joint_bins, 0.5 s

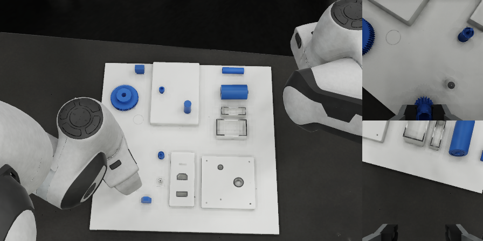R joints -35 37 35 -114 -33 141 -41, 600 -256 98, -1 0 -100, 96 28 -1, 49. L joints -7 27 -3 -143 17 177 72, 469 145 41, 13 -3 -99, -80 -59 -9, 14. Camera 147 -15 1021, 38 2 -92, 5 -100 0

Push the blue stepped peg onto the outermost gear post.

128 128 128 128 128 128 128 165 135 127 120 133 125 111 132 0
